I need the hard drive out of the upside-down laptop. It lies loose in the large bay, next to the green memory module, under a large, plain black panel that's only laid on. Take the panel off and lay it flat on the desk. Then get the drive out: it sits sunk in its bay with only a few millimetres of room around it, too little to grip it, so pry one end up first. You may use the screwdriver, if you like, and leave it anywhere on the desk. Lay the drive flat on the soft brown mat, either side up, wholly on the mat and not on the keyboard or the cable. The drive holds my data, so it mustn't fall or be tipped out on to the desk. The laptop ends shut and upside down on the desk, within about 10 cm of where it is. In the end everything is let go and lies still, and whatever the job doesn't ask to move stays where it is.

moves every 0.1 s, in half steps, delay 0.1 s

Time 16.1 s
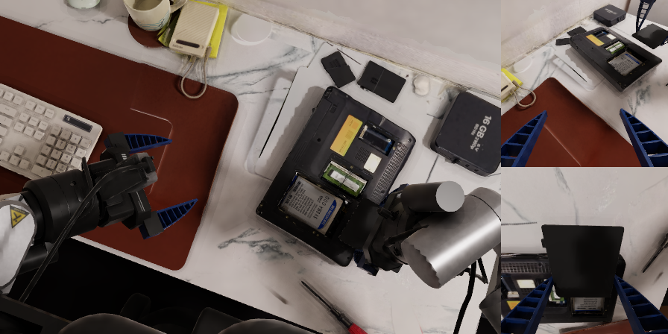C580 R547752273486599508451500413080e590672210 L473738293576558529536500407096e402680212

R563538468 L633528479502564500495
R533560481 L633530479502566500500
R510562488 L631528480500564500495
R502554491 L633524479500562498500
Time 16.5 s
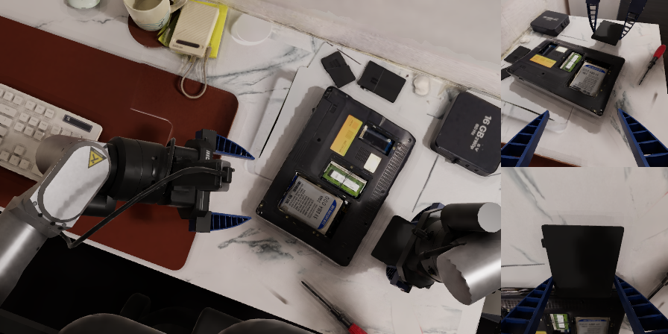C580 R559761267488599508450501413080e594671203 L503746287580558487484500401089e412688242

R497538497 L615520481502554498500
R497526497 L597516487502546500500
R498512498 L563512490500530500500
R498506498 L542504495500518500500
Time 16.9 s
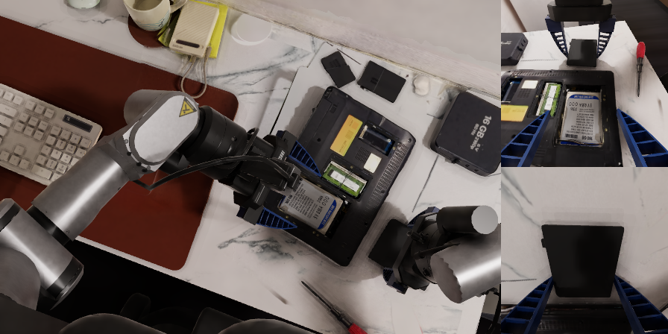C580 R559766267488599508450500413080e592673203 L520749284573558464455500411088e429689260

L518504496498508500500e518488527
L510498498e503492516
L496504501
hold
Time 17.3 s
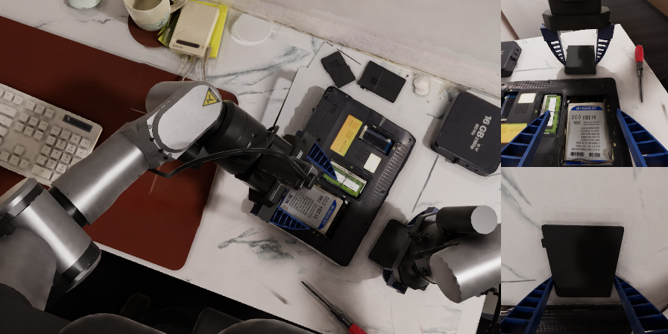C580 R559766267488599508450500413080e592673203 L524750284571557459450500413088e434687266

hold
hold
hold
R500500500500500498514
R500500500500500498513
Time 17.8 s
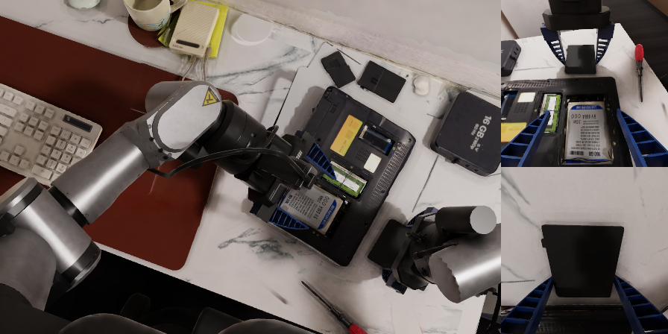C580 R559767267488599508450500413082e592673203 L524750284571557459450500413088e434687266

R498498500500500500509
R500498502
hold
hold
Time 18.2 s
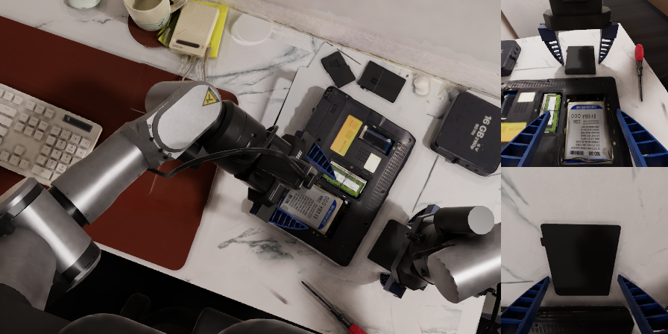C580 R559767267488599507450500413093e592673203 L524750284571557459450500413088e434687266

hold
R500476500
R500452500
R477456487500504502486
R451472474500508502486
R427490456500510502473
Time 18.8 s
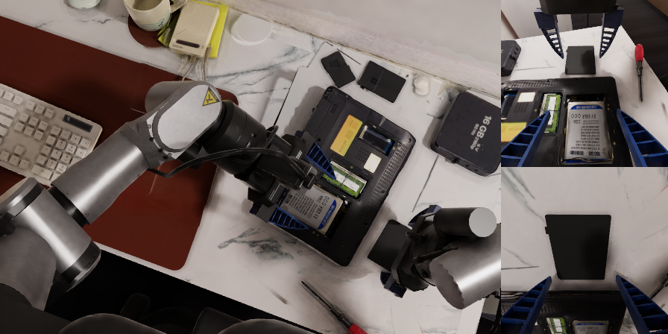C580 R556759266488599508448501415084e593672201 L524750284571557459450500413088e434687266

R416500451501512504480
R408504444499512504471
R410504446499512504480
R409502448501512506471
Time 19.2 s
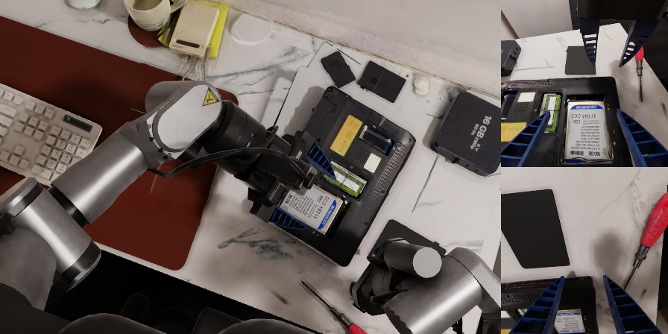C580 R541759257489599510439502420049e588677195 L524750284571557459450500413088e434687266

R413502447501512504480
R431502458499508504483
R450502470499506504492
R479502486
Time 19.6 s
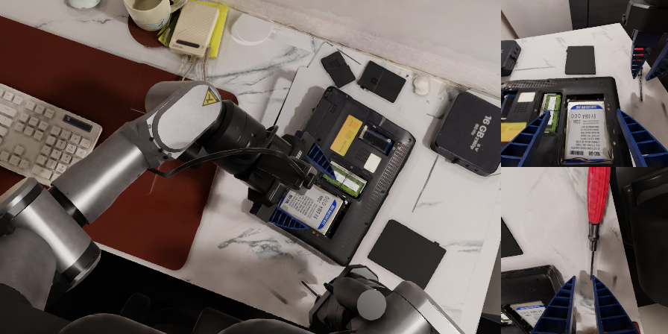C580 R527759249488598513433501425020e580682190 L524750284571557459450500413088e434687266

R488502492
R498500498
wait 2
R499504496
R499508496
R500512498
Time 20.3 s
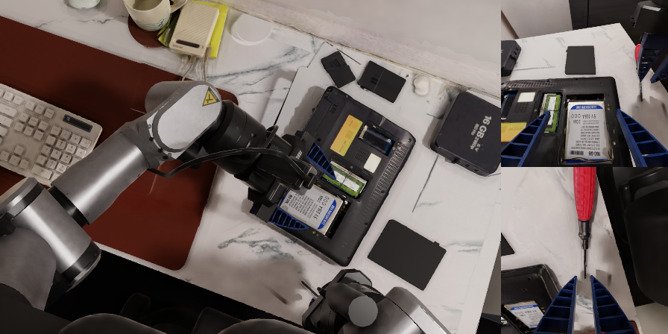C580 R525760248487598513433501426018e578683189 L524750284571557459450500413088e434687266

R501512496
R499510496
R499512496498500500500
R500512498
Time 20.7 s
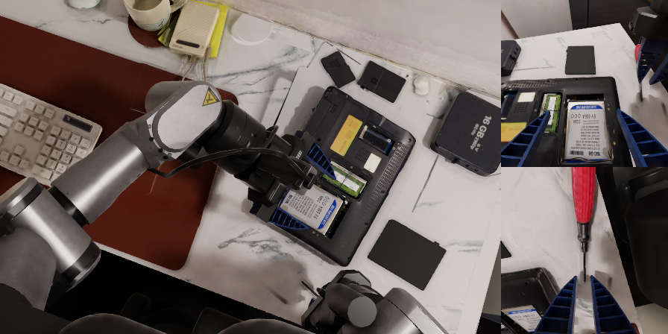C580 R525761248487598513433501426018e578683188 L524750284571557459450500413088e434687266

R500512498
R500508498
R499508496
R499510496
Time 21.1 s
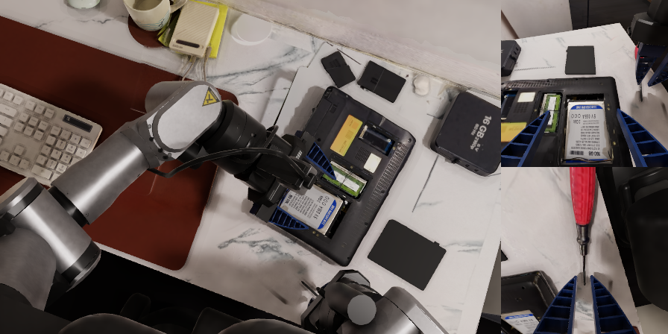C580 R525763248487598512432500426018e578683188 L524750284571557459450500413088e434687266

R501512496
R501512496498498500500
R499508496
R500508498
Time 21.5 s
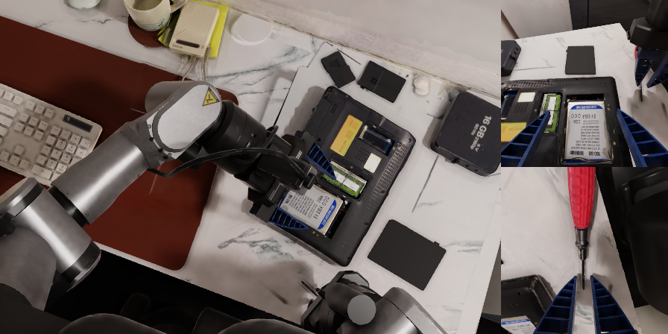C580 R525765247487598512433500426018e578683188 L524750284571557459450500413088e434687266

R500510500
R502510498
R500508498
R500508498
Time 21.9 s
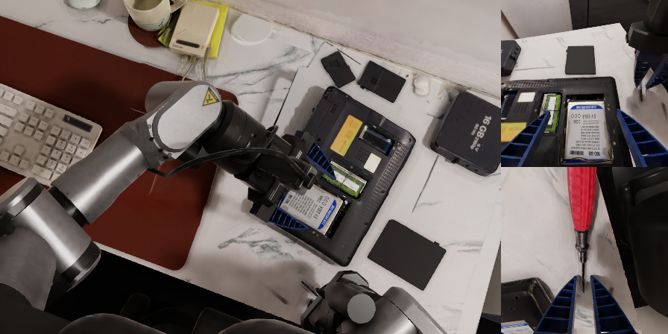C580 R525766247486598512433499426018e577683188 L524750284571557459450500413088e434687266

R500510498
R500508498
R500508498
R500510498
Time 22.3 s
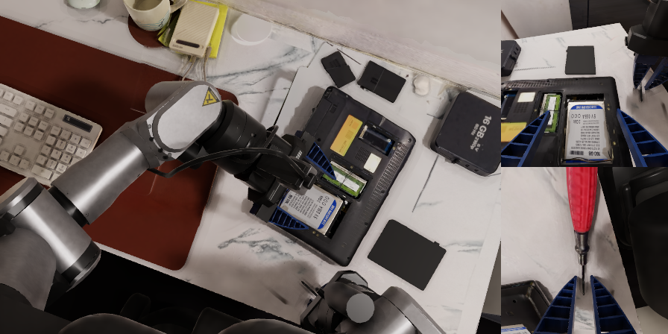C580 R525767247486598512433499426018e577683188 L524750284571557459450500413088e434687266

R502508498
R500500500
hold
hold
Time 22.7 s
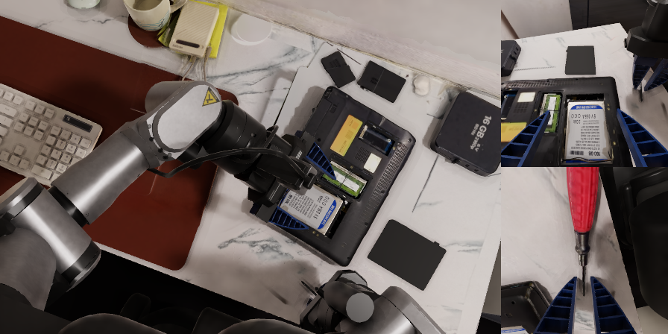C580 R525768247486598512433499426018e577684188 L524750284571557459450500413088e434687266

hold
R500502500500500500483
R500502500500500500483
R500502500500500500494
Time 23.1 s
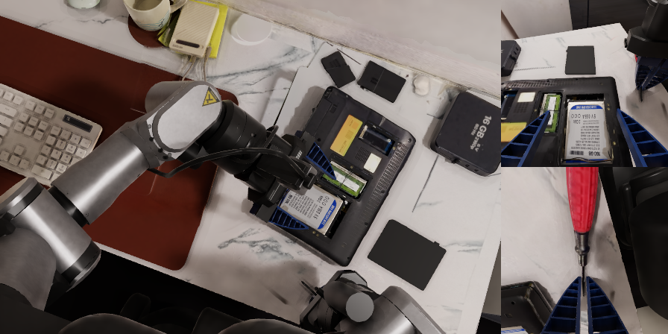C580 R525768247486598511433499426005e577684188 L524750284571557459450500413088e434687266

hold
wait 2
R500476500
R500452502
R510446516517474494498 L503510497
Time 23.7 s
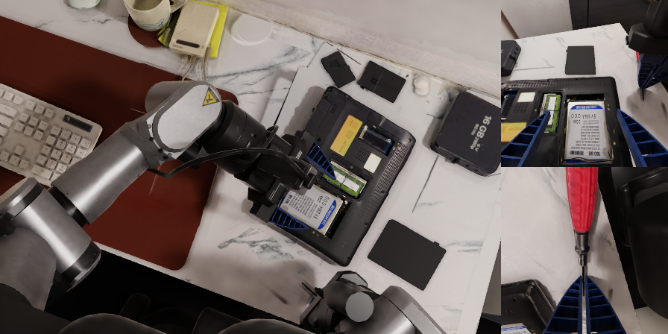C580 R524765247487599511433499426004e578683188 L524750284571557459450500413088e434687266

R522456528534448487498 L505522495
R525466529537436482498 L506528490500500500495
R523470532537434480498 L506530490502498500495e504500501
R525472538537436472498 L507522492e501498504
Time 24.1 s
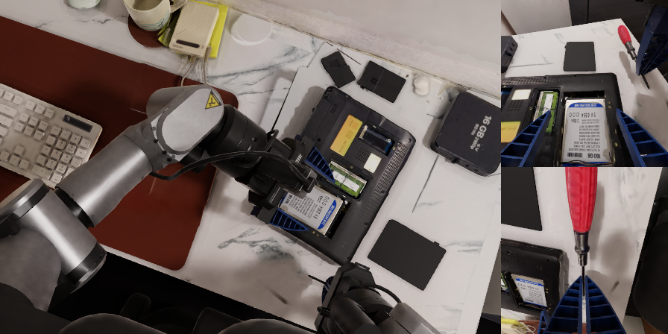C580 R528757253489595528465523409004e585678188 L525754283571557460451500413085e436688265

R527474539535438464498 L501514494
R518474543533440462498 L502508498
R518476545533442462498 L502504498
R514480546529444455498 L503502497
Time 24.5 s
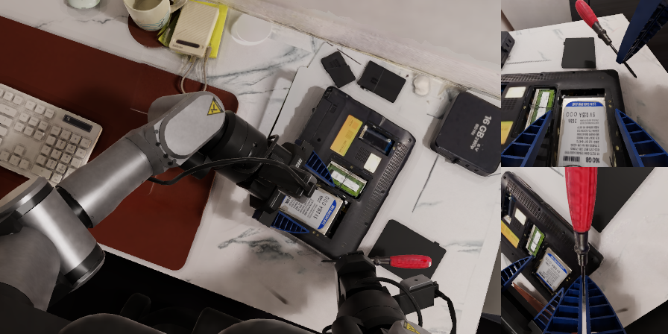C580 R534751262496587549517549414004e591674191 L525757282571558461451501413083e436687266

R514484544525448445498 L504502499
R504486546523450444498 L502504500
R500488545523450444498 L502504500
R498496546517454439498 L502506500
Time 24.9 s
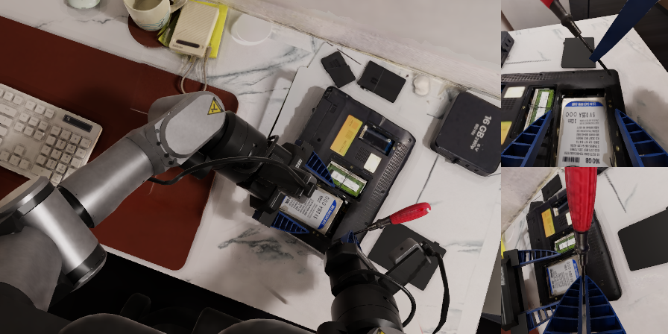C580 R537747272506576565566546440004e590675198 L525758282571557460451501413083e436687266

R495502542512460434498 L502506500
R488502541512464440498 L502508500
R489506535511468446498 L502508498
R495518524506482470498 L500508498e498496509
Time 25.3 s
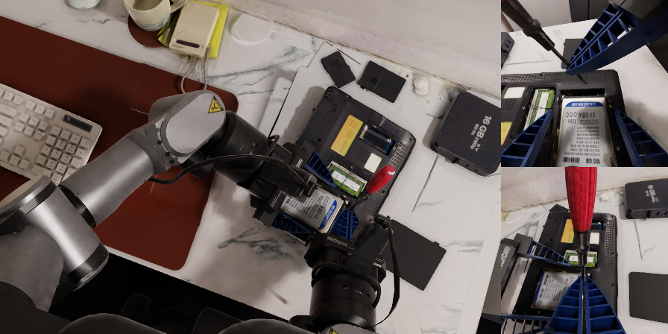C580 R536747281518563576593513467003e583679207 L525758282572557460451501413083e437687266

R497526513500496492498 L500508498e498494509
R502516508 L498510498
R498504502 L498510498
L496508499
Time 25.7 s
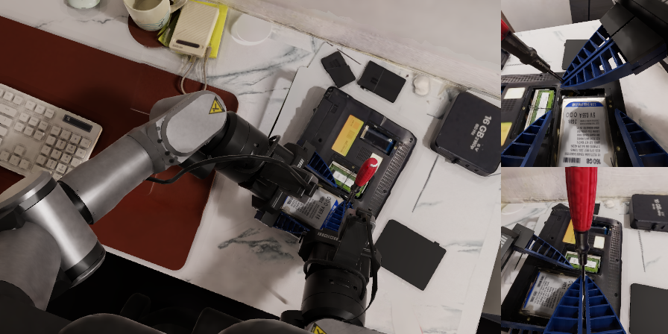C580 R536751283520561577596505472004e579681210 L526758282572556460451501413083e436687267

L496508499
L496508499
L496510499
L496510499
L496508499
R502504500 L496508499
R504506499 L496508499
R506508499 L496510499
R507510496 L496510499
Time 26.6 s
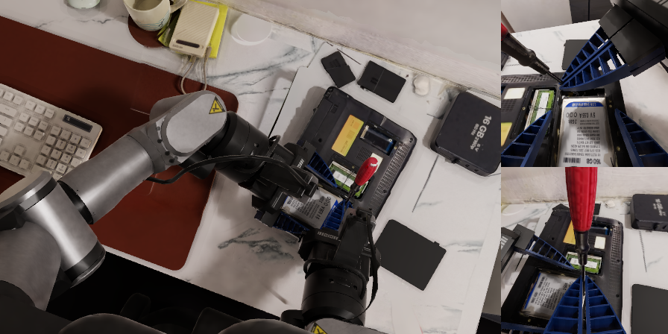C580 R536751284519560577596506472004e579681210 L526757282572557460451501413083e436687267

R509510496 L496508499
R509510494 L496508499
R507508496 L498508498
R507508494 L496508499
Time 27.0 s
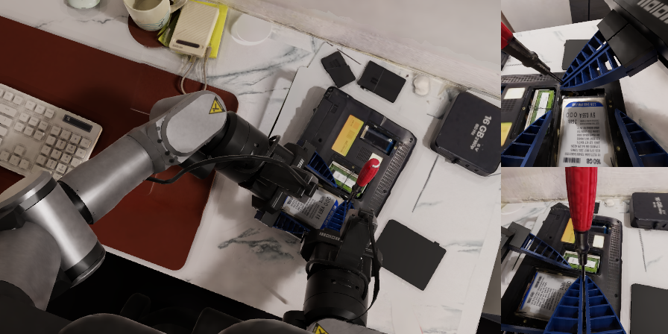C580 R536753284519560577596506472004e579681210 L526758282572556460451501413083e436687267

R509508494 L496508499
R511508494 L498508498
R511506494 L496508499
R511504494 L496508499
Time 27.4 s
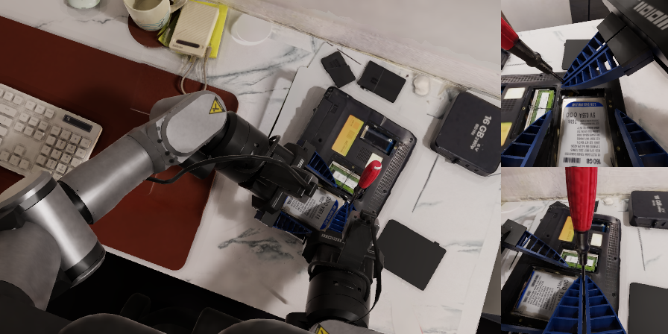C580 R537753283519560577596506472004e580681209 L526758282572557460451501413083e436687267

R510502492 L498508498
R509502492 L496508499
R500500500 L496508499
L496508499
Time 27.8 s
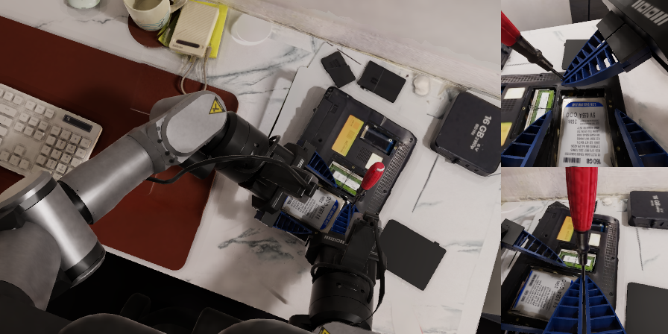C580 R538753283519560578596506472004e581680209 L526758282572557460451501413083e436687267

L496508499
L496508499
R502506500 L496508499
R502510500 L496508499
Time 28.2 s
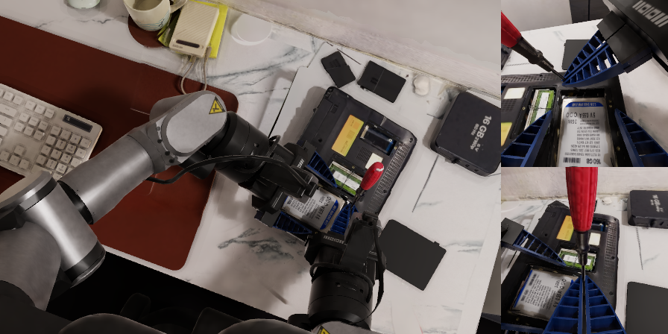C580 R538754282519561577596506472004e580681209 L526758282572557460451501413083e436687267

R502508500 L496508499
R500508498502506508498 L496508499
R498510498503510516498 L496508499
R498510500503510514498 L496508499
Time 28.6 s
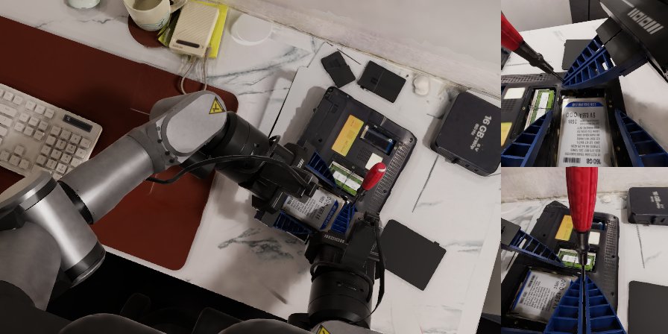C580 R538755283519560577595510469004e580681208 L526758282572557460451501413083e436687267

R498506502501506506498 L496508499
R493502504 L496508499
R491500504501502504498 L496508499
R491500504 L496508499
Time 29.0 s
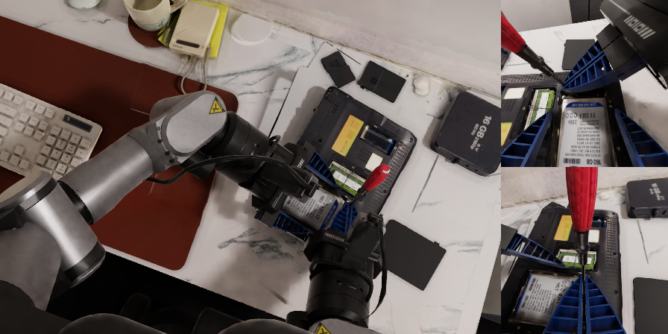C580 R538756283520560577593514465004e579682208 L526758282572557460451501413083e436687267

R487500505 L496508499
R483500506501500504498 L496508499
R481498506501502506498 L496508499
R477498507502500508498 L498508498
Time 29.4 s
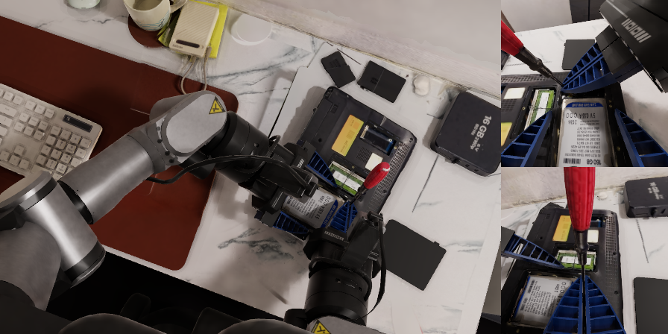C580 R538756284521560577592514464004e578682208 L526758282572557460451501413083e436687267

R477498507501500506498 L498508498
R477498505501498506498 L496508499
R477496505501496506498 L496508499
R478496503501496506498 L498508498
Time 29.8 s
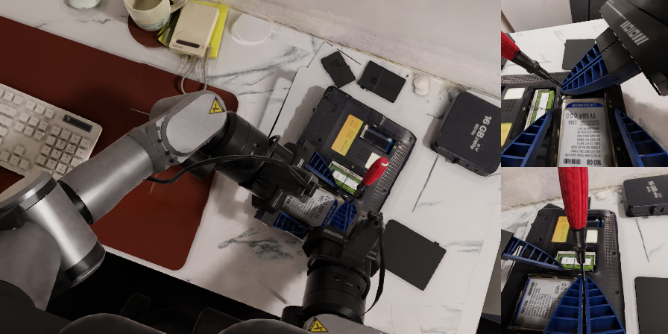C580 R538757284522560577591515462004e577683208 L526758282572557460451501413083e436687267

R478496503501496506498 L498508498
R478496503501496506498 L496508499
R478496503501496506498 L496508499
R478496503501496504498 L498508498
R478496503 L498508498
R478490503501496506498 L496508499
R478482503501496506498 L496508499
R477474505501496506498 L498508498
R477472507 L498508498
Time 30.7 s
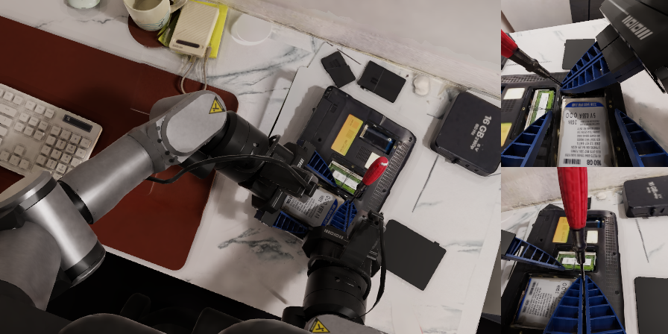C580 R538755284522561576591515462004e578682208 L526758282572557460451501413083e436687267

R475472507 L496508499
R475472507 L496508499
R473472508503498505498 L498508498
R473472510503498505498 L497508497
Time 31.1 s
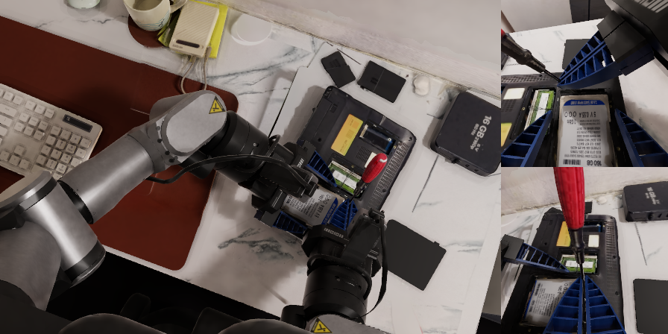C580 R537752284522561576591515462004e578682208 L526758282572557460451501413083e436687267

R475480507503496505498 L496508499
R477488507503496505498 L498508498
R479490507501496504497 L498508498
R479492507501496504497 L496508499
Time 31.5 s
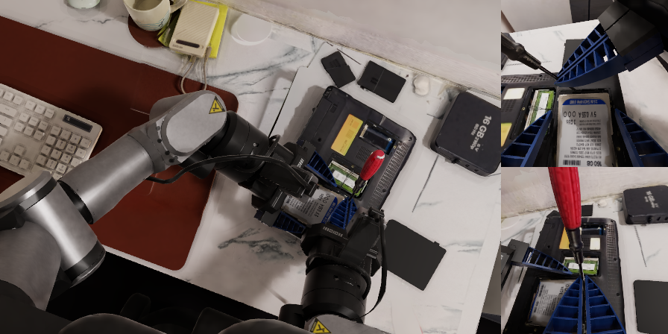C580 R537750285522561576591515462004e578682208 L526758282572557460451501413083e436687267

R479492507503496505497 L496508499
R478492505503496505497 L498508498
R478492505503496505497 L497508497
R480492504501496506497 L496508499
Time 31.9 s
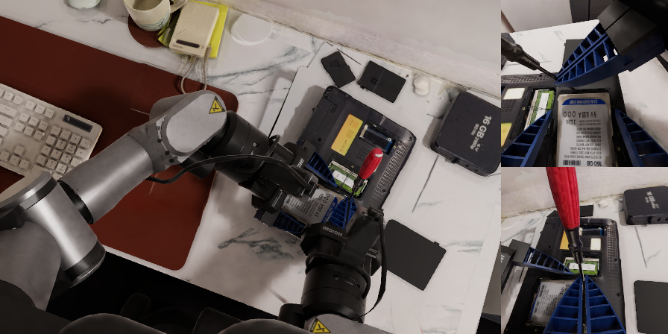C580 R536749285522560577591515462004e578682208 L526758282572557460451501413083e436687267

R480494504501496506497 L498508498
R480494504 L498508498
R480494504 L496508499
R480494504 L498508498
R480494504 L498508498500500502460
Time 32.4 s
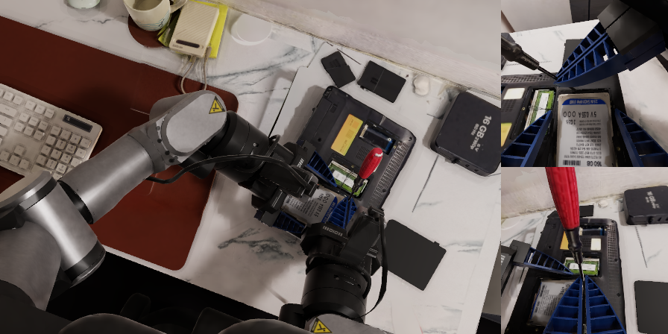C580 R536749285522560577591516462004e579682208 L526758282572557460451501413083e436687267

R480494504 L496508499500500502460
R480494504 L497506503502498502460
R484494503 L498504500502500502460
R484496503 L498504500500500502460
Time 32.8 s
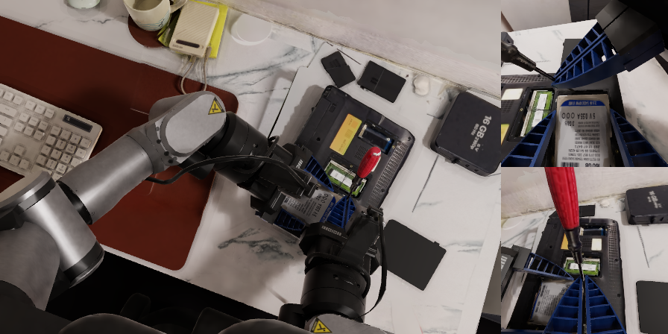C580 R536749285521560577591516463004e579682208 L525758282572557460451500413070e436687267

R484496503 L500504500500500502460
R505496495 L500500500
R526496486 L502494500
R554484474495496503497 L504482499
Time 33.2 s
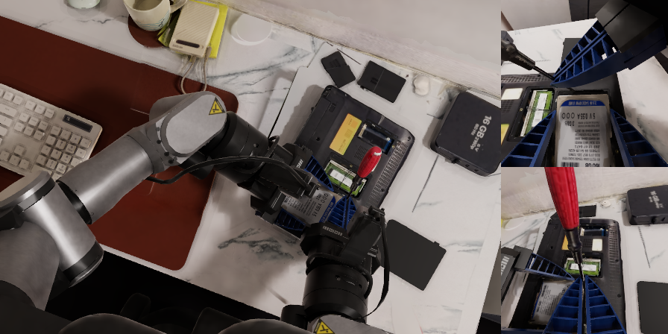C580 R536749285519560578591518464004e581680208 L525758282571558460451500413070e436687267

R572476464489492504497 L504474499
R562472476491492506497 L502464500
R546476486493494504497 L500456498
R521484493 L498456500
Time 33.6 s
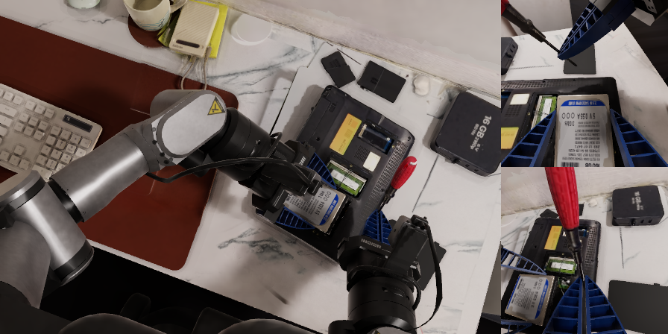C580 R548745279513566574592519467004e594671203 L526751282571558460451500413070e433686268

R506492499 L496462501
L498480500
L500494500
hold
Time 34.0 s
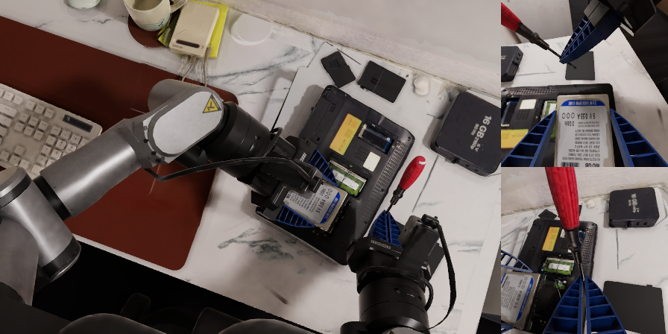C580 R550744279513567574593519467004e597668202 L525746282571558460451500413070e429685268

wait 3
R500504490494512518497 L468502511503500503490
R502508481487526536497 L433506521504500507490
R506510472482536551497 L395512535506500511490
R503514467480542558497 L380512540509500512490
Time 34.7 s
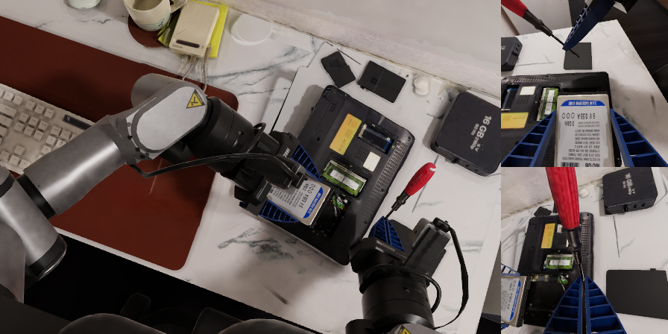C580 R549745275508574567583533454004e598666201 L516746285569561461451500413070e423684268

R505516464475548555497 L370512544507500515490
R502516463472550551497 L370512542507500515490
R498514464471552547497 L370512542509500514490
R497516460467556544497 L368514541507500515490
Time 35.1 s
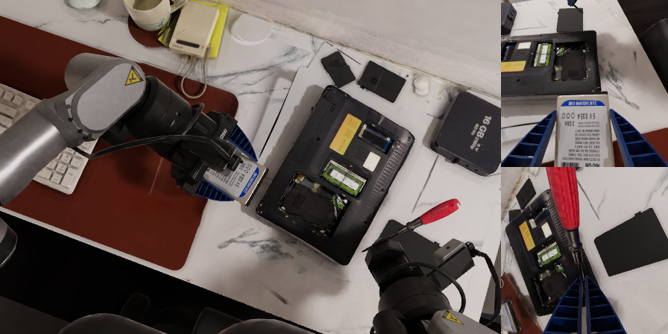C580 R548749267496586550543547423004e602661196 L490749294562570465450501413070e410678269

R493514457465558538497 L377518539507500515490
R495514458464558532497 L388520539507498515490
R488514454460562525497 L429536523504498507490e490482510
R486510456459564519497 L464552512e513498514
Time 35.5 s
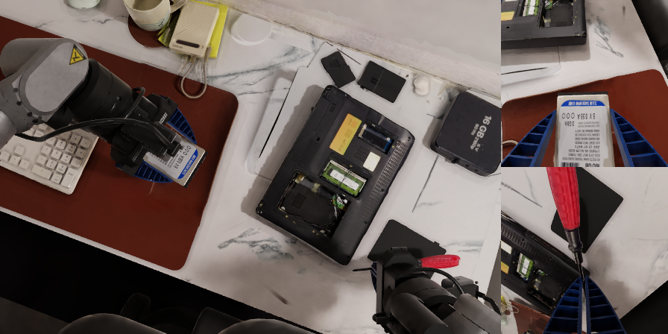C580 R546752257488595529494528404004e602661195 L466753301555577469450501413070e403673269

R479512460463560518497 L488560501
R484520463465558516497 L500560500
R489544478480532511497 L504540499
R497566495495508503497 L502522500
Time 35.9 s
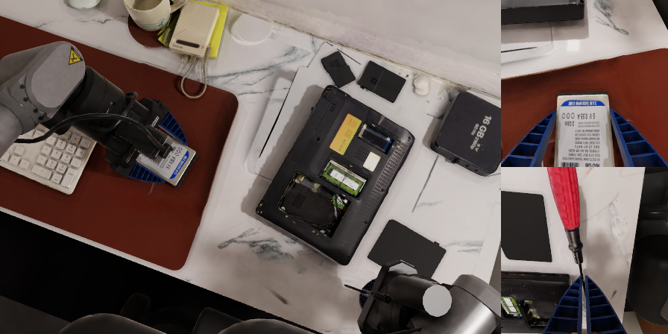C580 R542756249484598509454501411004e598666195 L463764302555578469450501413070e408674271

R503560495 L502512500
R500542492 L502512498
R501526496 L502508500
R499518496 L500506498
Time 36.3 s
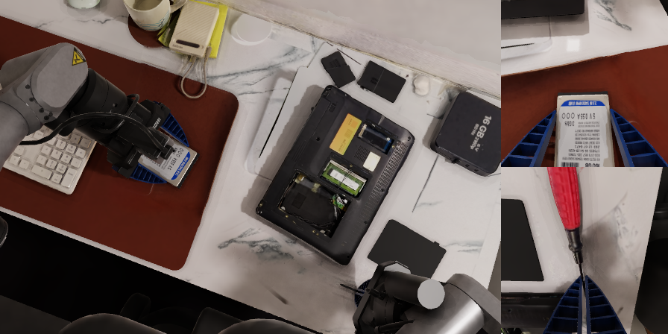C580 R542766249483598509452500412004e595670195 L464766303555577469450501413070e410675272

R499512496 L500506498
R499506496 L500506498
R499504496 L497504497
R499502496 L497506497e497494505
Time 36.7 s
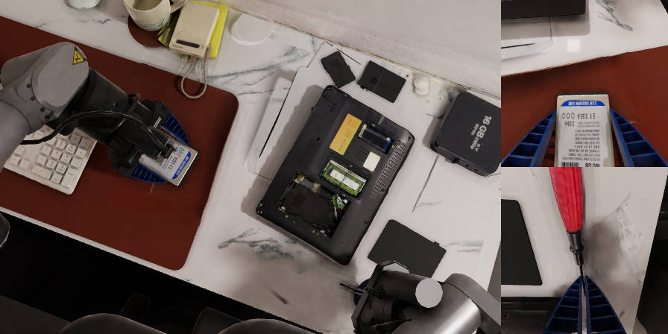C580 R542767249483598509452500412004e594671195 L464766303555577469450501413070e410675272

R501502496 L497506497
R501502496 L495506497
R501502496 L495506497
L495506497
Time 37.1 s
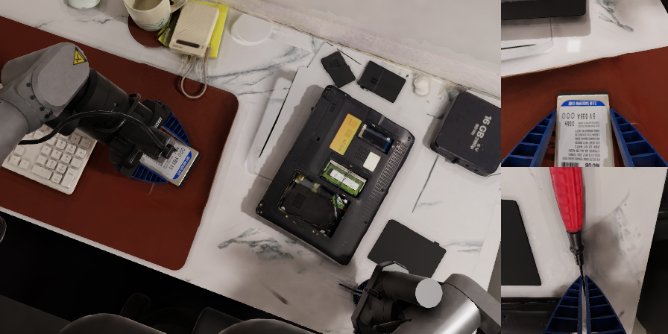C580 R542767248483598508452499412004e594671195 L464766303556577469450501413070e410675273

L495506497
L495506497
L495504497
L495504497
R500500500500500500514 L495506497500502502520
R500500500500500500514 L495504497500502502520
R500500500500500500511 L497504497500500502516
